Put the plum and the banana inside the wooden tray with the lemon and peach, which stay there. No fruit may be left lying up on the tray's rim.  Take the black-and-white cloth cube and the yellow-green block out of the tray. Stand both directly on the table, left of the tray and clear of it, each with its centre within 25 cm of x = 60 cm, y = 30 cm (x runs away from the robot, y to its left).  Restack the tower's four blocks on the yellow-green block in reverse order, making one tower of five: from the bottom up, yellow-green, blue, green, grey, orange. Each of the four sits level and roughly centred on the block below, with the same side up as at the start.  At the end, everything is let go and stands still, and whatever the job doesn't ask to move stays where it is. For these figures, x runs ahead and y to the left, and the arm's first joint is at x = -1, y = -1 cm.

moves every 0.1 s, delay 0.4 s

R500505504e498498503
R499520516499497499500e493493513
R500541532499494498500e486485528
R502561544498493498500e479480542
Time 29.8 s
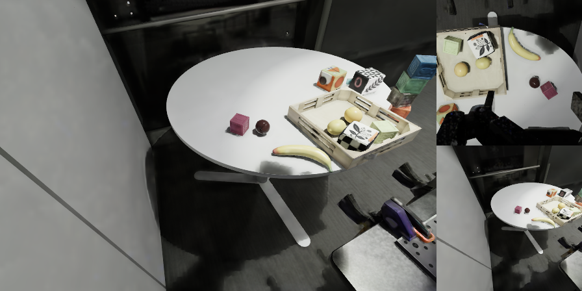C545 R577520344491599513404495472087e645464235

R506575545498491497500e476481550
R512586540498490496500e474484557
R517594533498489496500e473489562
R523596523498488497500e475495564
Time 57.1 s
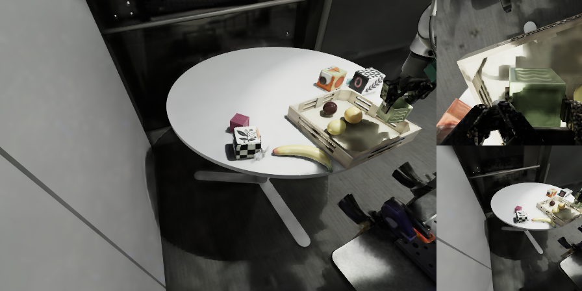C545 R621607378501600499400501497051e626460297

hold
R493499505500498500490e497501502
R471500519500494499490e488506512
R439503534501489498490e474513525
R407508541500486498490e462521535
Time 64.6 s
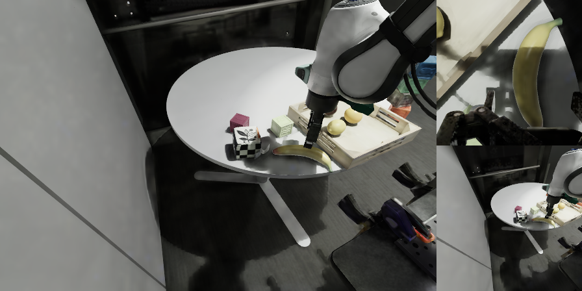C545 R558618363501600501459501409087e607467306

R499508501
R499508501
R498508501
R498509501
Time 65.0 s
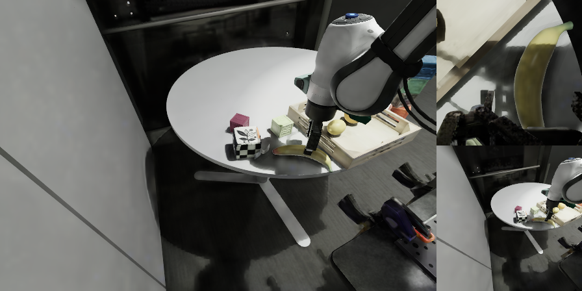C545 R559626363501600501462501407087e605471310

R499509501
R500508501
R499508501
R498506502
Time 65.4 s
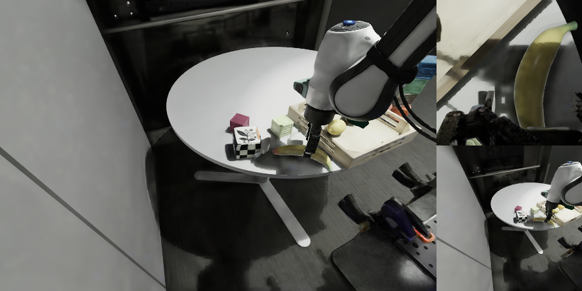C545 R559628363501600501462501407087e604472312

R498504501
R499502501
hold
hold
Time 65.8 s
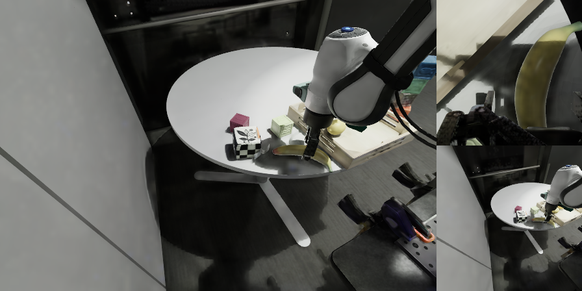C545 R559631363501600501462501407087e602474314

R500501501500500500460
R500501501500500500460
R500501501500500500460
R500500500500500500460
R500500500500500500460
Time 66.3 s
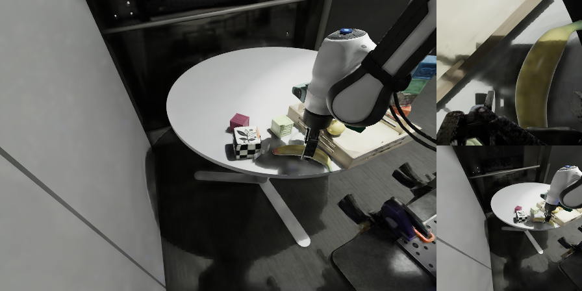C545 R559631363501600501462501407085e602474314

R500500500500500500460
R500500500500500500460
R500500500500500500462
R500489499500500500467
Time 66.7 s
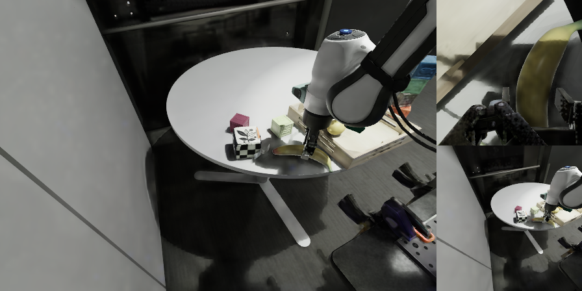C545 R559632363501600501462501407052e602475314

R500478499500500500469
R501456499500500499469
R501445498499500499469
R501464498
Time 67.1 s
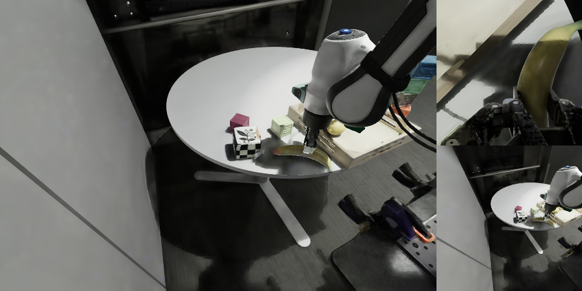C545 R559631363500600501462501407031e603473313

R501491497
R501509499
R500503501
R500497501
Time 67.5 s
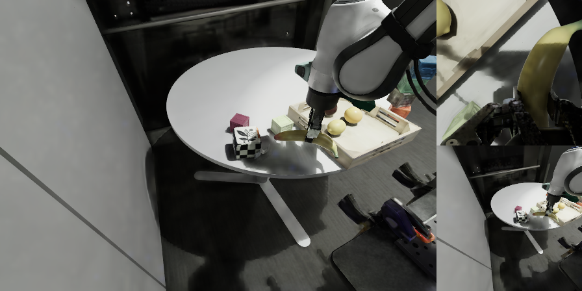C545 R559614364502600501462502408031e608466304

R501498499
hold
hold
hold
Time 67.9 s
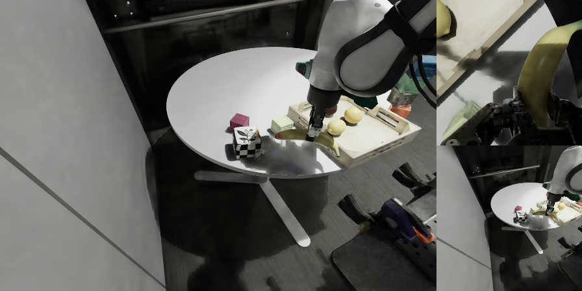C545 R559614363501600501462501408031e609465303

hold
R502500501500501501490e501500500
R507499505500507500490e503499500
R516499509500514500490e505499501
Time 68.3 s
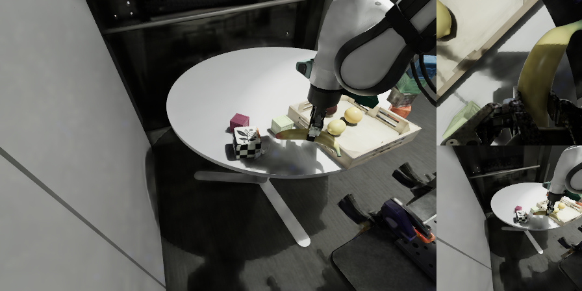C545 R559614363501600500462501407031e609465303

R524498513500520499490e507498501
R531498515500526499490e509498500
R535498516501530499490e510497500
R539498516501534500490e511497500
R542497516500536500490e512497499
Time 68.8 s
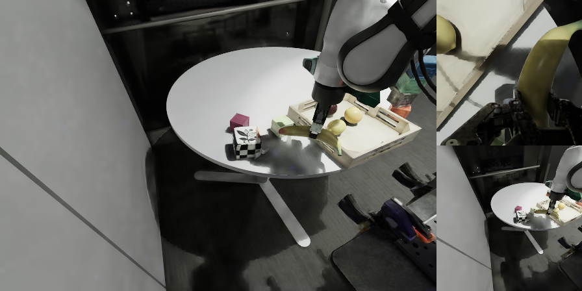C545 R565614367501600500444501417031e611465303

R545497515500537500490e513497499
R545496513500538499490e513497499
R545497509500538499490e513497498
R543497508500536500490e511497497
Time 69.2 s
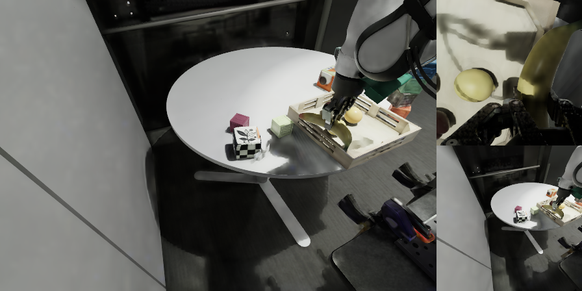C545 R579613373501600500414501449031e615464303

R540497506500534500490e510497497
R536497504500531500490e510497497
R531498501500527500490e509498497
R526498500500523500490e507498497
